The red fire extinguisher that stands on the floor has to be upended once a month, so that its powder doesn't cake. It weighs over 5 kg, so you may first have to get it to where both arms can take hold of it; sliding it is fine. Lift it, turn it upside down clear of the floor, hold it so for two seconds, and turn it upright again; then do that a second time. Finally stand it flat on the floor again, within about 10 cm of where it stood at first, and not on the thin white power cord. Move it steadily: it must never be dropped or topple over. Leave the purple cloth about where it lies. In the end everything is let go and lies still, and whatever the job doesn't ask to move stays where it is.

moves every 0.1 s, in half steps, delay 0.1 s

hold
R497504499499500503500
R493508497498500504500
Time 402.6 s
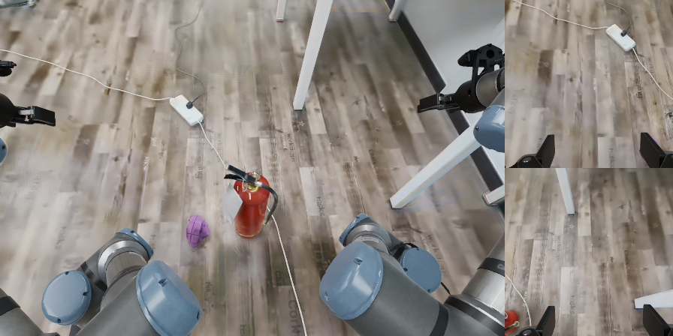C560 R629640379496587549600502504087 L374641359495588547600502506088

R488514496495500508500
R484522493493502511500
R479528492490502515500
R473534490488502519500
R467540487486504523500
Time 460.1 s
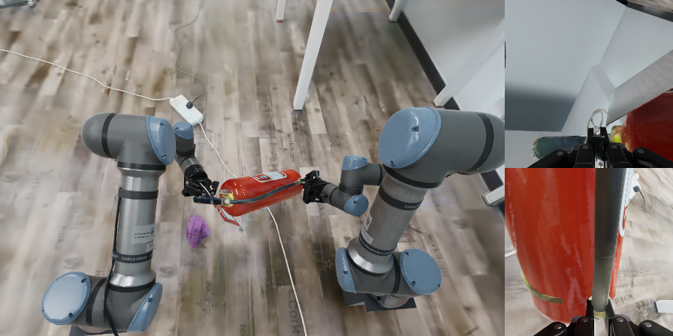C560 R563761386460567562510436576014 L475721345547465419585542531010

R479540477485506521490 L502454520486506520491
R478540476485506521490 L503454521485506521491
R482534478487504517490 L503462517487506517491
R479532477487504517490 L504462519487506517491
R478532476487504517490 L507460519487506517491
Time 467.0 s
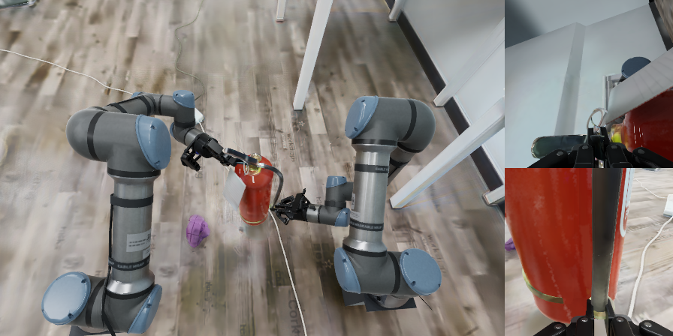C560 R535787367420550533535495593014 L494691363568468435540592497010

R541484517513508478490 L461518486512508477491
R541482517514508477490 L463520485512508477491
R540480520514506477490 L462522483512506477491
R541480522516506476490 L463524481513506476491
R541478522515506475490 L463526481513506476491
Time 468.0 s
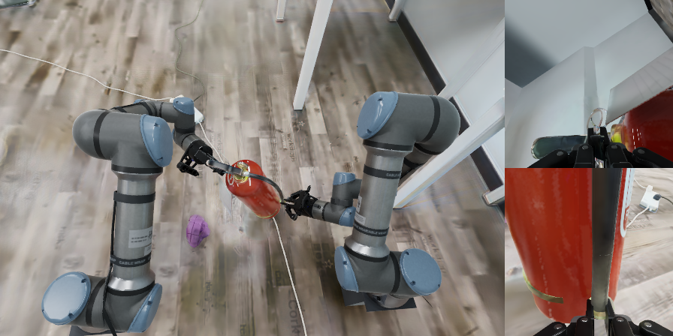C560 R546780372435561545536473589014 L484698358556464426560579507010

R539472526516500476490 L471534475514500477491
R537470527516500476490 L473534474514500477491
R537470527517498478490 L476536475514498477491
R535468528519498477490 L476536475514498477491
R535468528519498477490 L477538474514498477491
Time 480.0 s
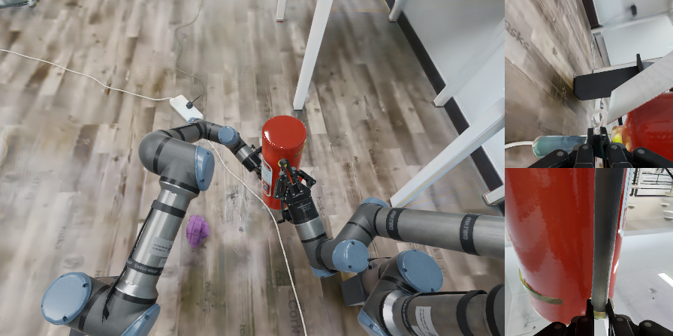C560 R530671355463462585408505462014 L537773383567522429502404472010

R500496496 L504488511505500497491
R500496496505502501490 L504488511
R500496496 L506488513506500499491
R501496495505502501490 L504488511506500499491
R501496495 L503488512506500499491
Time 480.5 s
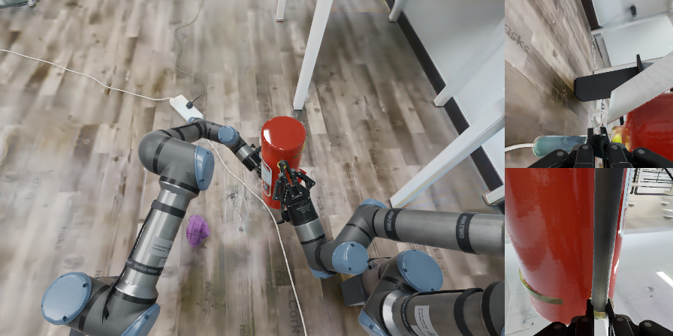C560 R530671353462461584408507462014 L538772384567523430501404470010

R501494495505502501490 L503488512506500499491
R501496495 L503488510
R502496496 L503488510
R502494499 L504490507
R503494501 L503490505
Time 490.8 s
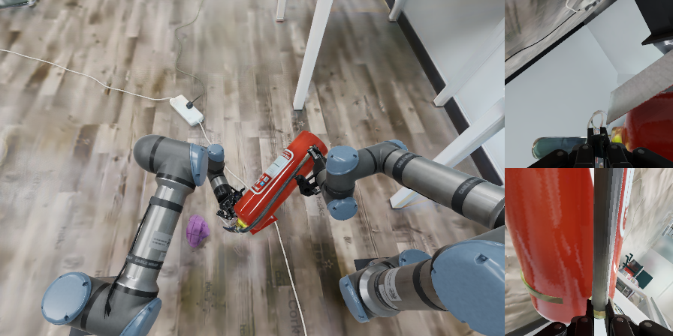C560 R566707392495543590436429530014 L495767342538479410572445543010

R509538511487504517490 L469468488484506517491
R510542508485504518490 L467466487483506518491
R510544508485504518490 L467464487482506520491
R509536506489504516490 L472470489484504517491
R508538505487504517490 L472468489484504517491
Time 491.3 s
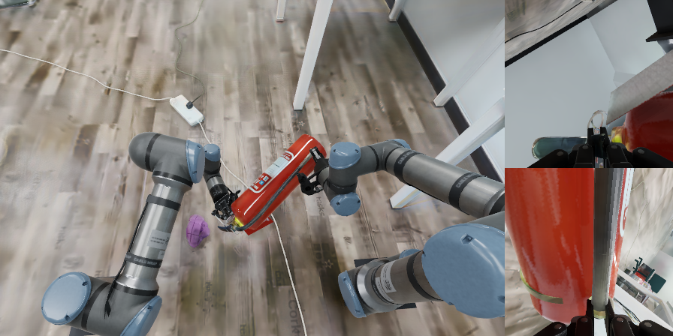C560 R567713393494549587443427537014 L491763340538475411577455545010

R506540506487504517490 L473468490484504517491
R506542506486504520490 L472464492485504518491
R505546504486504520490 L470462493484506519491
R505546504486504520490 L470462493484506519491
R504540502487504517490 L473466493484506517491
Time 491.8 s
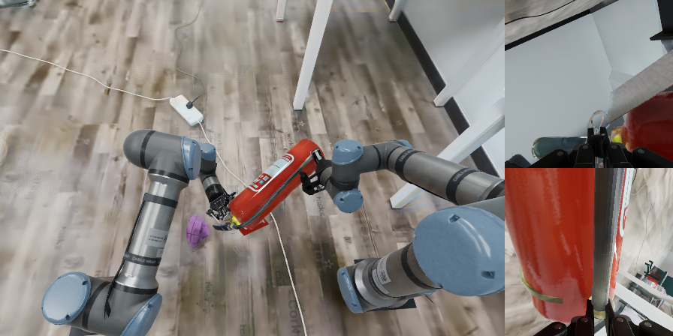C560 R569719393491554584451425544014 L487758339538472412582466546010

R504540502488504519490 L475466494485504518491
R501542502488504519490 L475464494485504518491
R501544502488504519490 L476460496485504518491
R500546500489504521490 L475458497485504521491
R500546500487502522490 L475458497485504521491
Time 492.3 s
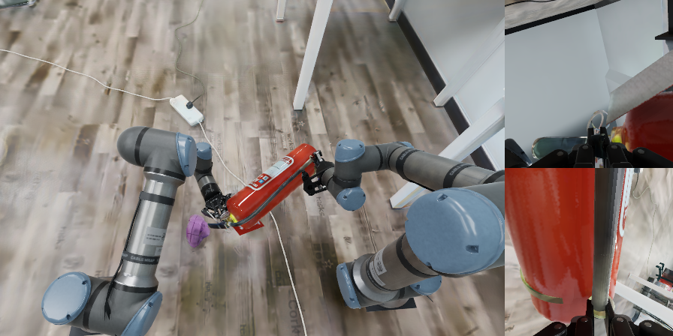C560 R569726393488559580459423550014 L484753339539470413586477546010

R500540500490502518490 L477462497487504517491
R497540499488502519490 L478462499487504517491
R497542499488502519490 L478460499487504517491
R496544498489504521490 L479458501486506520491
R495546496489504521490 L479456501485506521491
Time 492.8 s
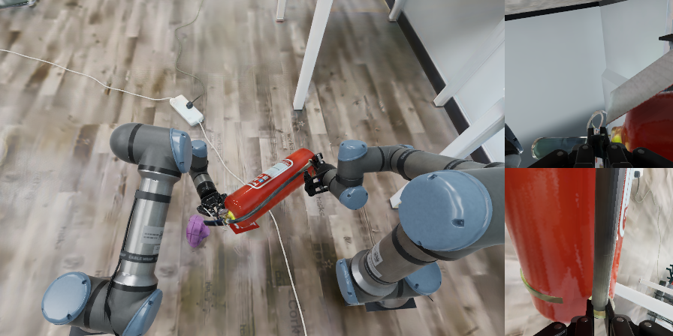C560 R570733393483562576468423555014 L481748339541469414588489546010

R495548496488504523490 L479456501485506521491
R495540496491504520490 L481462500487504517491
R492540495491504520490 L484460500487504517491
R492540495491504520490 L485460502488504519491
R491542494489504521490 L484456505486506520491
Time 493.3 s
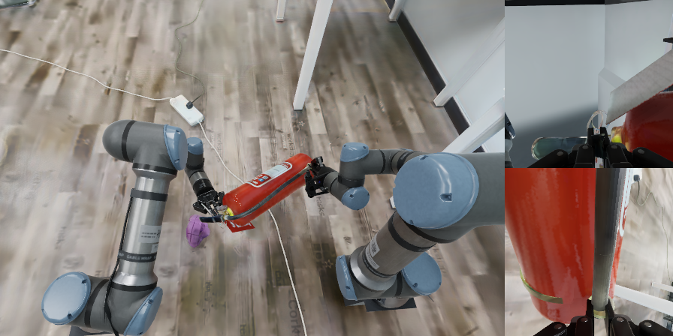C560 R569739392478565573477424561014 L478742339542467415590500544010

R491544494487504522490 L485454507485506521491
R490546492487504522490 L485452507485506521491
R491540494491504520490 L487460506487506517491
R490540492491504520490 L487460506488506519491
R489540490491504520490 L488458507488506519491
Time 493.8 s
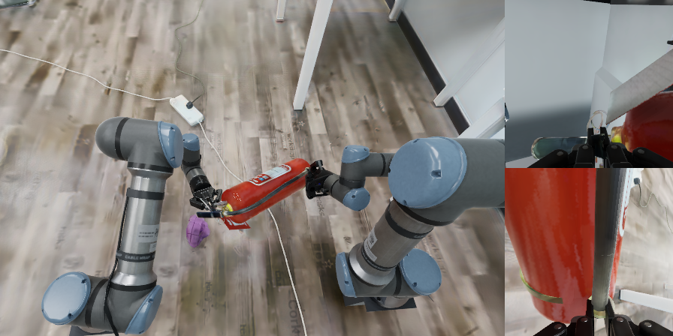C560 R568746390473566570487426566014 L476736340543467416590513542010

R487540489489504521490 L489456509486506520491
R486542488487504522490 L490454511485506521491
R486544488487504522490 L490452511485506521491
R487536489491504520490 L491460508487506517491
R486536488491504520490 L494460509487506517491
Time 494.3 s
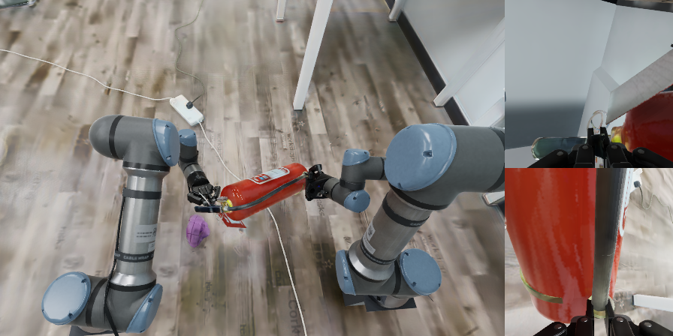C560 R567752388468568566496429570014 L475730342545466417589525538010

R486536488491504520490 L495458510488506519491
R485538486489506521490 L496456512486506520491
R482540485487506522490 L497454514485506521491
R481542484487506522490 L498452515485506521491
R485534486490504518490 L497460514487506517491
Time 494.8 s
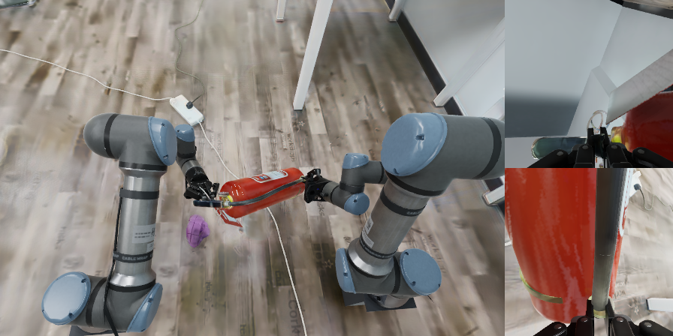C560 R565758386463568564505433574014 L475724344546466418587536534010

R482534485490504518490 L499460514487506517491
R482534485488504519490 L500460516487506517491
R480536482487504522490 L501458518486506520491
R477538481487506522490 L502456520485506521491
R476538479486506523490 L502454520485506521491
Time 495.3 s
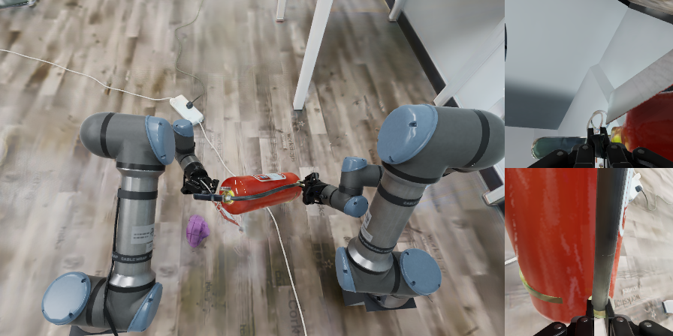C560 R562763384458568560513439578014 L475718346547465419584546529010

R481532484490504518490 L503462517487506517491
R478530483488504519490 L503462517487506517491
R478530483488504519490 L506462517487506517491
R474532481486504520490 L507460519485506518491
R473534479486504520490 L511458522485506521491
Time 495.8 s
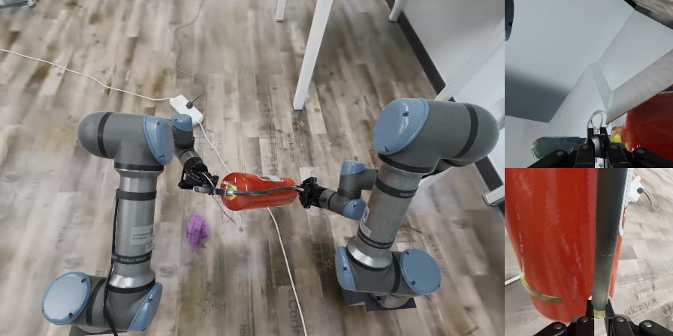C560 R559768381453567557521446581014 L476713349548465420580556524010

R473534479486504523490 L511456522485506521491
R478528483490504518490 L509464518487504517491
R475526482488504519490 L510466517487504517491
R475526482488504519490 L511466519485504518491
R471528480486502520490 L514464520484504519491
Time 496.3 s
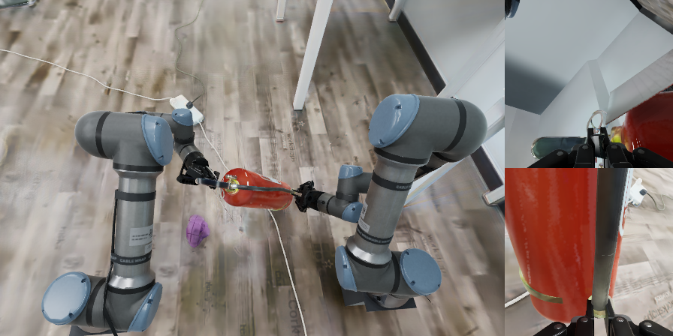C560 R555773378448566554528453584014 L478707352550464421574565518010

R469530479485502521490 L516460523484504519491
R468530477485502521490 L518460522482504520491
R473522482487502517490 L513466518486504515491
R473522482487500517490 L516468518486502515491
R470522481486500520490 L518468517485502518491
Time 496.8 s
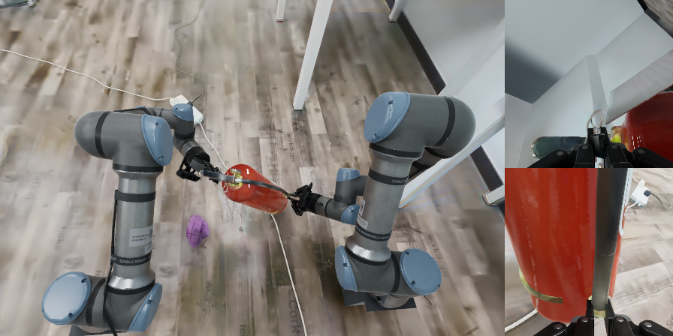C560 R551777375442564550533462586014 L481703355553463423568573512010

R467524480485500521490 L521466520484500519491
R463526478484500524490 L524464521485500521491
R463526478484500524490 L524464521483500522491
R460524477484498524490 L527466521483500522491
R460524477484496524490 L529466520483500522491
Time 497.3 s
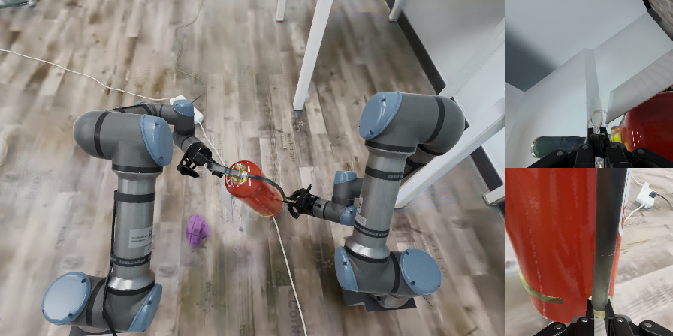C560 R547781373436561546537473589014 L484698358557464426559580506010

R459522478486496523490 L529468520483498522491
R462520479486496523490 L527470518485498521491
R463518481487496522490 L526472517485498518491
R468516482488496519490 L523476514487498517491
R469514484490496518490 L523478512489498516491
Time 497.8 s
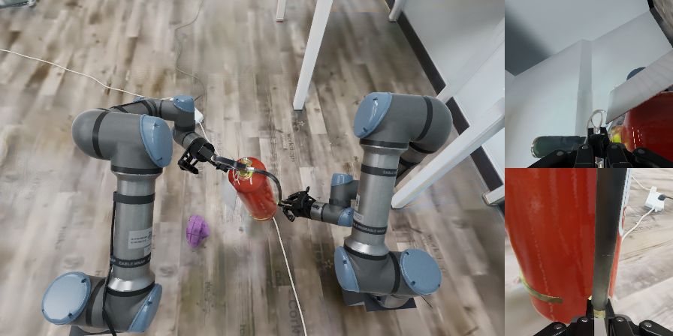C560 R541784370428557540538483591014 L489694361562465430550587501010

R470512485490494515490 L521480508490496515491
R473510486490494515490 L520482506491496512491
R474508488492494514490 L519484507491496512491
R477508488492494514490 L516484504493496511491
R479506489494496513490 L516486504492498510491
